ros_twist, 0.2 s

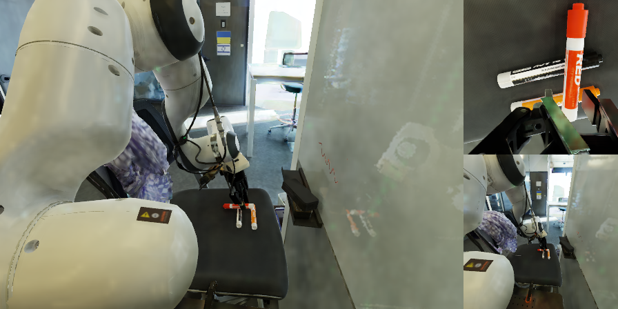R 574 -130 20, -5 -32 -94, 98 -17 0, 34. Camera -119 -180 583, 88 13 -45, 15 -99 1

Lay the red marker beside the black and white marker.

twist: {linear: {x: 0.000, y: 0.000, z: 0.000}, angular: {x: 0.00, y: 0.00, z: 0.00}}
gripper: {position: 0.034}
